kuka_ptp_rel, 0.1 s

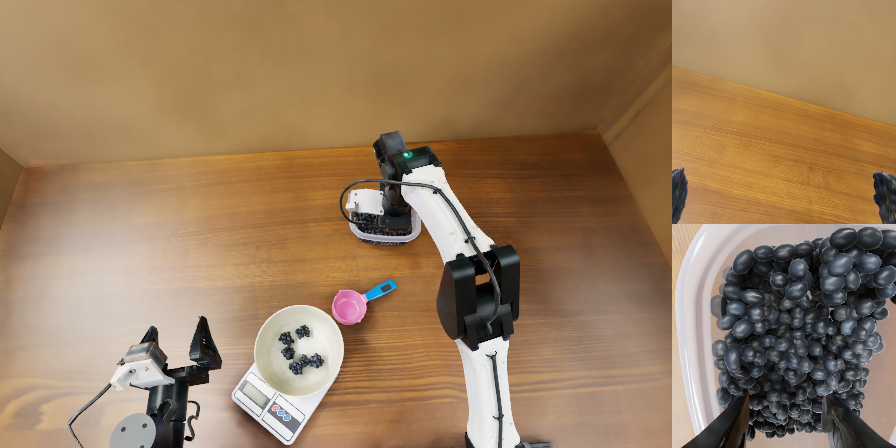R joints 12 137 124 -70 0 -70, 485 -145 82, 12 3 -99, 98 -14 11, 32. L joints 4 2 2 -5 2 -14, 246 259 195, 100 3 -8, 5 -97 25, 88. Camera 71 -4 865, 47 -2 -88, -7 -100 -1

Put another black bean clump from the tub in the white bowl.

R: PTP_REL {A1 0.02, A2 0.11, A3 -0.92, A4 1.13, A5 0.05, A6 0.06}
R: GRIP(31.3)
